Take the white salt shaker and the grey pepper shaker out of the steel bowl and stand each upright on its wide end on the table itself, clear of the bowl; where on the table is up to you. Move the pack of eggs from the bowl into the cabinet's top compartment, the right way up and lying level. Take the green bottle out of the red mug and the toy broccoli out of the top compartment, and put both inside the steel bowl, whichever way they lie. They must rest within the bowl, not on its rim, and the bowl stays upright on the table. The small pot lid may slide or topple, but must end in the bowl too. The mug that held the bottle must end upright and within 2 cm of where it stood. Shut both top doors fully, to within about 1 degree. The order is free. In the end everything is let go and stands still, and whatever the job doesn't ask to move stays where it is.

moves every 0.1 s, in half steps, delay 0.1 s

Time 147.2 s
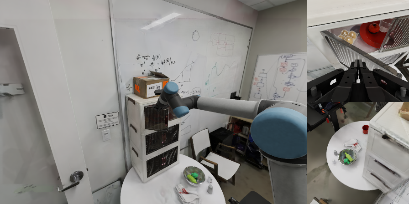C518 R506584463479571567595500531001

R525494539500492500499
R525494542500492500499
R522496541500492500499
R519498544500492500499
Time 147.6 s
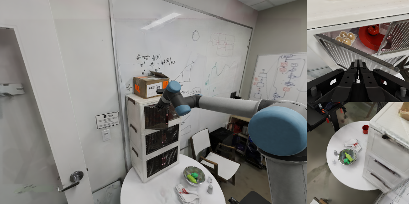C518 R509584466476571566594500534001

R516498546501492502499
R512498549501492502499
R511498550501492502499
R510498548500492500499
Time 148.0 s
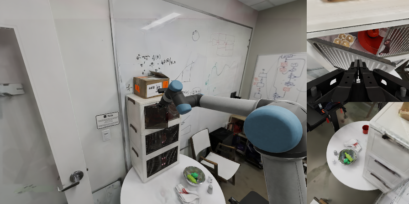C518 R511584472474571565593500537001

R508498547500492500499
R506498543500494500499
R504498540500494500499
R501500537
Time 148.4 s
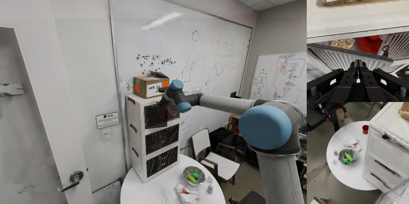C518 R511584477471571564592500540001

R500500533500496500499
R501500530500496500499
R501500527
R500500526500496500499
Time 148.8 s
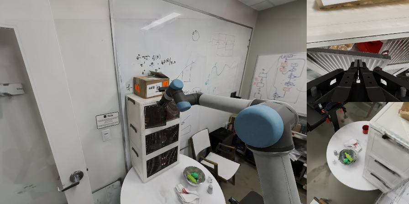C518 R511584481470571564591500542001

R500500523
R500500520
R501500517500496500499
R502500516
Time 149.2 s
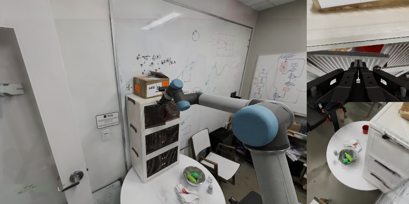C518 R511584484469571563590500543001

R504500515
R504500515500496500499
R504500512
R504500512
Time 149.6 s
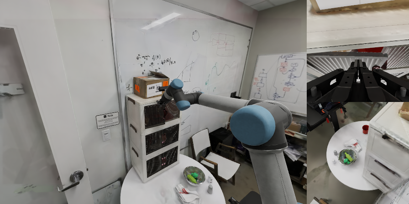C518 R511584486468571563589500545001

R504500512502496499499
R505500509
R503500510
R503500510
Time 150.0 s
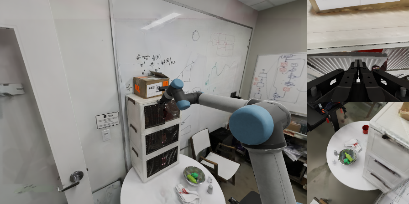C518 R511584486467571562589500546001

R500500510
R500500510
R499500511
R499500508
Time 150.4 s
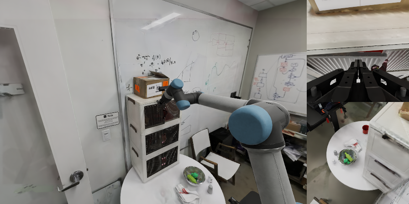C518 R511584487467571562588500547001

R499500508
R499500508
R499500508
R501500507
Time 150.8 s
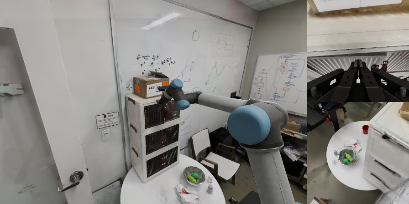C518 R510584488467571563588500547001

R501500504
R501500504
hold
hold
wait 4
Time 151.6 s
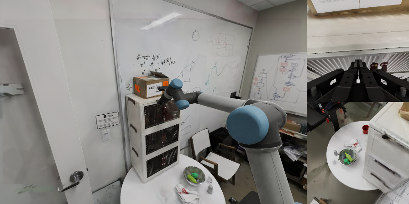C518 R510584489467571563588500547001

hold
R518476471498500501514
R535452445
R553430415500500500540
R564414397500500500540
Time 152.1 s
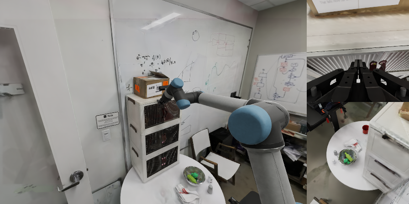C518 R512582487467571562589500547005

R571406386500500500540
R575404381500500500540
R559426406500500500540
R540448434500500500540
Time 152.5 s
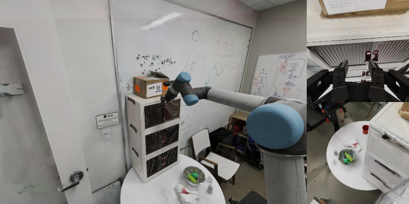C518 R520571474468571562589500546044

R524470459501500502537
R513484477501500502531
R506492488501500502522
R504494492500500500509
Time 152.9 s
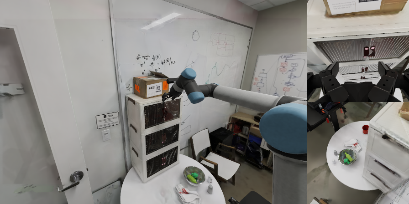C518 R524567469468571563589500546079

R501496494
R500496497
hold
hold
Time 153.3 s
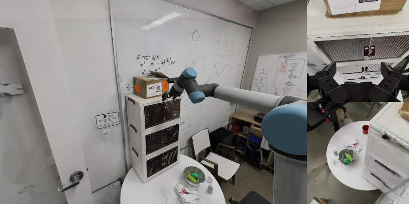C518 R524566468467571563589500546084

hold
hold
hold
hold
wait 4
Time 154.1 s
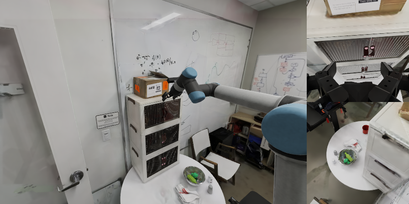C518 R524566468468571563589500546084

hold
hold
hold
hold
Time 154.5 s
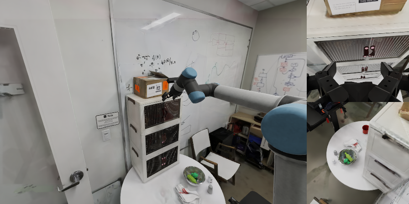C518 R524566468468571563589500546084

done
